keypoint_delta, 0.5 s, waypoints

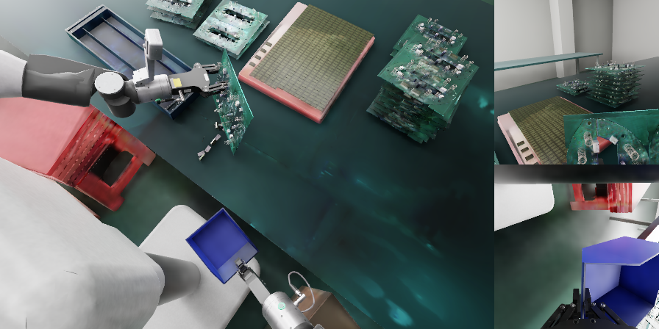R -16 670 19, -46 69 57, -48 -73 50, 4. L -59 567 464, 93 16 32, 32 2 -95, 37. Camera 701, 0 93 37, 100 0 0

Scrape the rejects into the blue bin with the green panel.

R453518539488508475489516469 L495505488465498593480500517
